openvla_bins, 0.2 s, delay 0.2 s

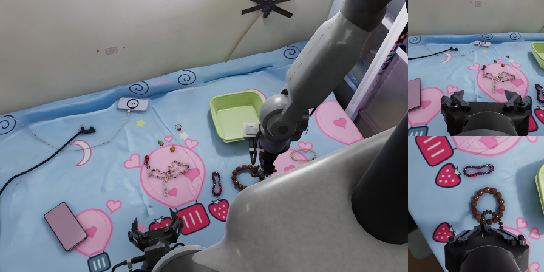R 173 114 1068, 0 53 85, 6 -84 53, 7. L -131 206 947, -22 -37 90, 96 -24 13, 89. Camera 1041, 0 -53 -85

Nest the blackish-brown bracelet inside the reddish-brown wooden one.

126 137 142 128 128 127 0 128 128 128 128 128 128 255
